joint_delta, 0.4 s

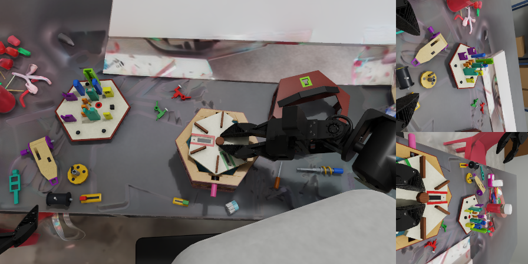R joints -28 -53 59 -108 -32 12 31, 375 -17 151, 17 84 -51, 98 -19 1, 21. L joints 37 8 48 -117 1 17 -63, 270 454 146, 75 -30 -59, -39 -92 -4, 92. Camera 151 56 914, 31 -2 -95, -5 -100 0

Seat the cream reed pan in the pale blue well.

R503508504512506492502479
